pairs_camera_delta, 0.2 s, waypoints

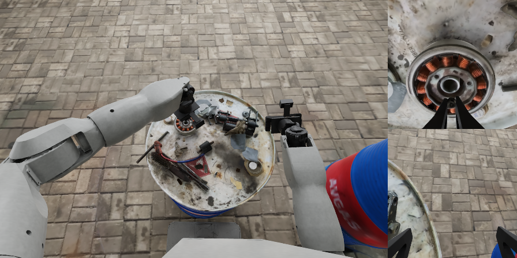R 371 -49 835, 13 -40 91, 98 -6 -17, 89. L -36 -46 865, 1 45 89, -79 55 -27, 9. Base. Head 0 64. Camera 834, -1 -45 -89

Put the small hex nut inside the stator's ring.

R: position x=+0 y=-1 z=+0 rotation rx=+0.1 ry=+0.1 rz=+0.0 | L: position x=+5 y=+7 z=+13 rotation rx=-0.1 ry=+0.3 rz=+1.1 grip=-9 | base forward=+0 left=+0 turn_left=+0.0 | head pan=+0.0 tilt=+0.2
